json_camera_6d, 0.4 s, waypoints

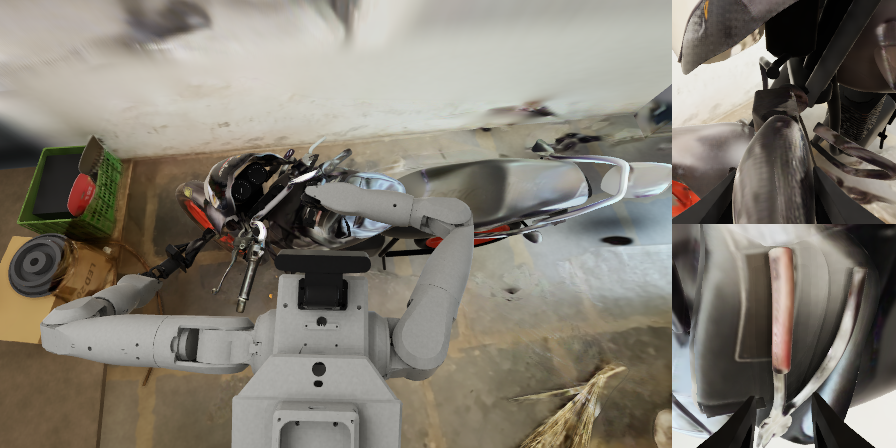R -61 -79 1338, 7 10 99, -94 -32 9, 33. L -581 96 1422, 57 -58 57, 79 59 -19, 43. Camera 2316, 1 -34 -94
{"right": {"position": [-0.061, -0.079, 1.338], "rotation": [-0.327, 0.942, -0.075, -0.943, -0.320, 0.095], "gripper": 0.033}, "left": {"position": [-0.581, 0.096, 1.422], "rotation": [0.224, -0.561, -0.797, 0.787, 0.587, -0.191], "gripper": 0.043}}

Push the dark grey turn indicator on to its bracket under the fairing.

{"right": {"position": [-0.060, -0.075, 1.341], "rotation": [-0.322, 0.943, -0.080, -0.944, -0.313, 0.104], "gripper": 0.034}, "left": {"position": [-0.575, 0.086, 1.426], "rotation": [0.234, -0.559, -0.796, 0.782, 0.594, -0.187], "gripper": 0.000}}
